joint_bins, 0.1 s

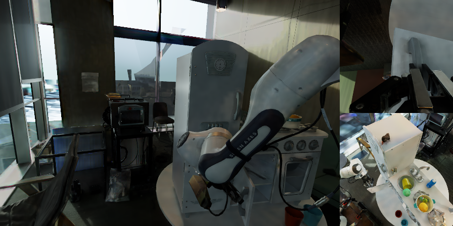R joints 4 18 12 -124 -41 107 147, 464 -7 -177, -20 -66 -72, 96 -27 -2, 15. Camera 53 493 282, 88 -42 -21, -42 -91 3

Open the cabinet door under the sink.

128 129 128 130 129 127 128 0
